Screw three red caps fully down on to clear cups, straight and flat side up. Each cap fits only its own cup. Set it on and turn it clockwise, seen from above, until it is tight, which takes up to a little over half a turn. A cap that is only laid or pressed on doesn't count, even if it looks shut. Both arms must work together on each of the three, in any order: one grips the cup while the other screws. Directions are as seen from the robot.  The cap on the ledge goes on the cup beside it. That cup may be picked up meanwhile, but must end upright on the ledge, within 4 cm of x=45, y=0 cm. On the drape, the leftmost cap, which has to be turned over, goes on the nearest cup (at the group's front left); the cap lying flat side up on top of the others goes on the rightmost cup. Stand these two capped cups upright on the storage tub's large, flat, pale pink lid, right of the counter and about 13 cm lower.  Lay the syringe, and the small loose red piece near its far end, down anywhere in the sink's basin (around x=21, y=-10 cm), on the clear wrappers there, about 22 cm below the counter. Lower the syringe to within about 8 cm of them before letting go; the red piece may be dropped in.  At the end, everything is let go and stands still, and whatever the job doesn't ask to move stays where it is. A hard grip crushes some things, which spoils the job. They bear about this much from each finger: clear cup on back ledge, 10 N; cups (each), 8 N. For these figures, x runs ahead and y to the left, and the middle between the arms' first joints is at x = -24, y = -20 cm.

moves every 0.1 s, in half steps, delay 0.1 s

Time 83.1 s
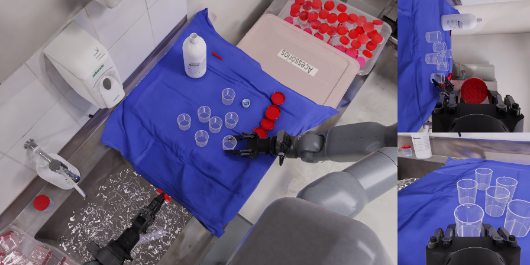C569 R525800350416550520523500597045e642688316 L475749296561509579506400507052e414683175

hold
R502488499500500500509
R502476499
R503468497
R504468499
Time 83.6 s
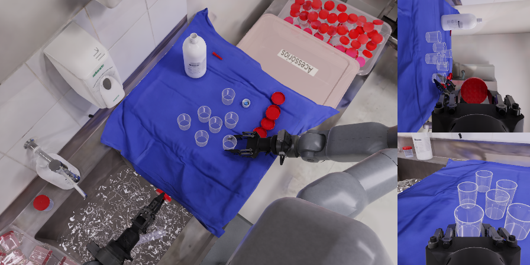C569 R525797349416550519522500598045e643686314 L475749296561509579506400507052e414683175

R504468499
R504470499
R503478500
R503478500
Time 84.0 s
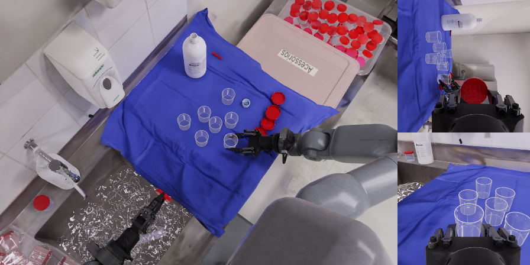C569 R526791349416550519522500597045e645683308 L475749296561509579506400507052e414683175

R504474499
R504470499
R504470499
R504468499
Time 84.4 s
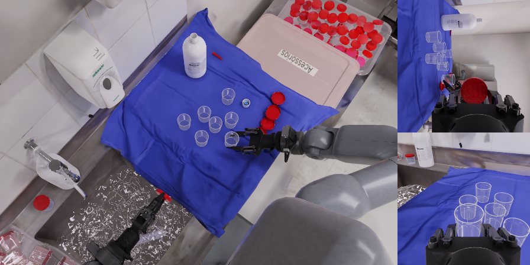C569 R526786349416550519522500597045e647681304 L475749296561509579506400507052e414683175

R504468499
R503478500
R503490500
hold
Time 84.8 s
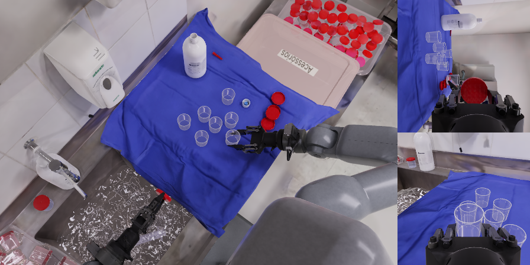C569 R527781349416550520522500597045e648678300 L475749296561509579506400507052e414683175

hold
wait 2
L506504498500502503490e500498500
L516516494496508514490e500488506
L529534488491514526490e500474513
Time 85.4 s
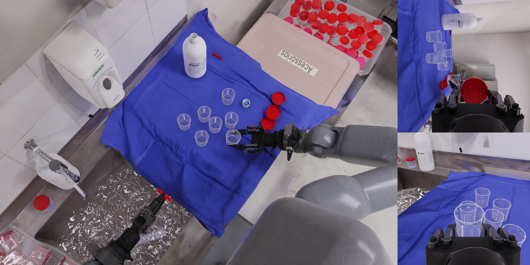C569 R527781348416550520523500597045e648678299 L476750295562511578508401508052e414682175

L533546480487520540490e501462517
L526560472486522551490e506452519
L511564470487524561490e508444522
L489566465487524569490e511438522
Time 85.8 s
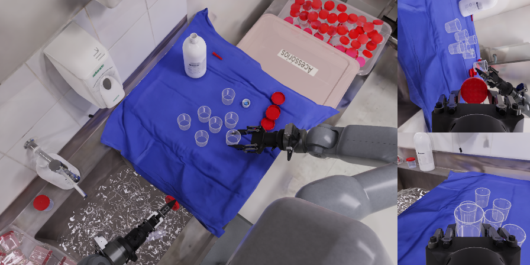C569 R527781348416550520523500597045e648678299 L481762291564540566542410514052e415674179

L463558469491522573490e515432521
L438548474493520575490e520432520
L421532481496518572490e523434517
L412512489499514569490e524436513
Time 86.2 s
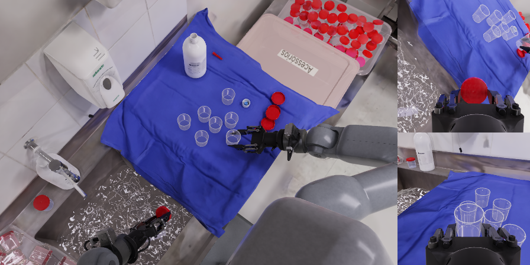C569 R527781348416550520523500597045e648678299 L470775285541574554584446509052e418661183

L414496495501510562490e525444510
L426484500503508550490e522452507
L443484501503506537490e517466504
L467488502503504521490e510480502
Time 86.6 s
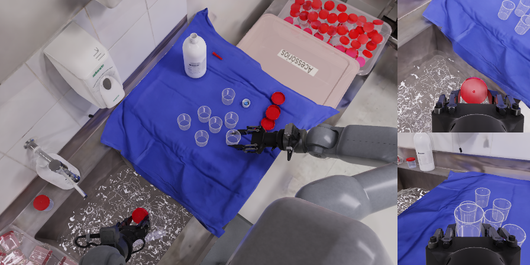C569 R527781348416550520523500597045e648678299 L453775284511585552599486503052e422650185

L490494501502502509490e506492500
hold
hold
hold
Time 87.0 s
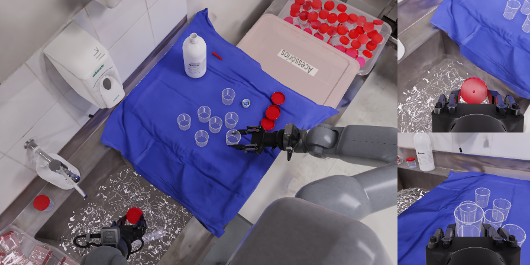C569 R527781348416550520523500597045e648678300 L450773284506585553600493501052e423648185

hold
R494502500e498504507
R479508494500494500500e494510524
R456514485497488500500e486520546
R434520478497484497500e479528568
R414522471497480497500e468534585
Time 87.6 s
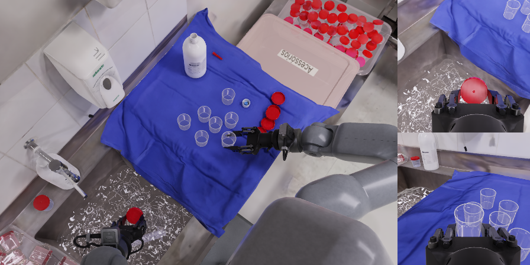C569 R521783347416551515518501598045e646681306 L450773284505584553600493501052e423648185

R398522458499474496500e452538601
R388522449500470494500e437538611
R379518438502466493500e420538618
R374516429506464492500e401536621
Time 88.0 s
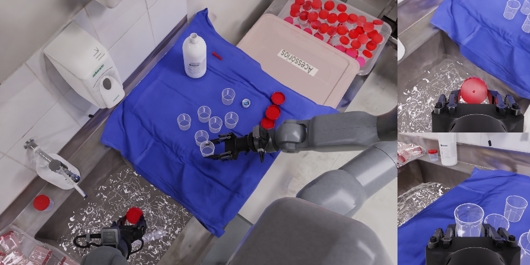C569 R502788339417556500501501600045e636688325 L450773284505584553600493501052e423648185

R373512422511462491500e386530619
R378508412513458491500e369522612
R381502410518458493500e359514599
R392502408520460493500e348504587
